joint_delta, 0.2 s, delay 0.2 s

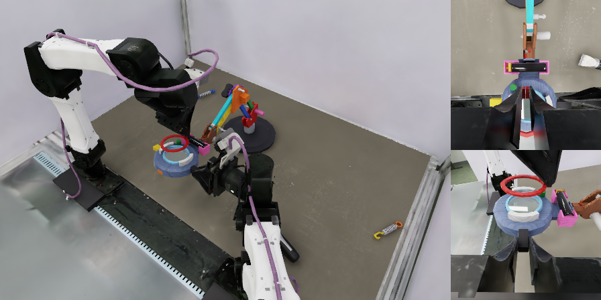R joints 37 37 13 19 -50 5, 106 -58 194, 3 100 -6, 99 -4 -16, 16. L joints -73 93 98 -82 -35 -69, 159 27 246, 60 -3 -80, 0 -100 3, 10. Camera -230 -399 776, 54 42 -73, 60 -80 -1

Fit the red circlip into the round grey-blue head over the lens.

R500500500500500500484 L491505488516504506490
